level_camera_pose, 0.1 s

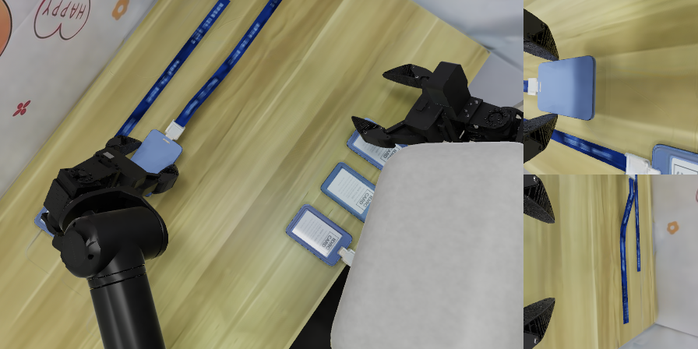R 180 928 283, -64 63 45, 59 3 81, 92. L -189 972 185, 28 87 41, -83 0 56, 68. Camera 1020, 0 99 15, 100 0 0
R545732321436563545559503581092 L453743296528587541417500556068

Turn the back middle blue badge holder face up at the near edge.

L453742297528587541417500556057
